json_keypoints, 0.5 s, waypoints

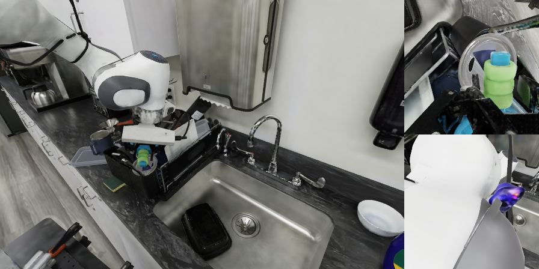R 434 -13 199, -5 30 -95, -65 72 26, 51. Camera 77 -478 605, 73 46 -51, 51 -86 -4
{"arm": {"points": [439.9, -49.7, 313.4, 457.3, -38.8, 189.9, 411.2, 12.4, 208.5]}}

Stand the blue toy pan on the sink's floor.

{"arm": {"points": [439.0, -49.1, 313.2, 439.2, -20.4, 196.3, 426.0, -5.8, 201.6]}}
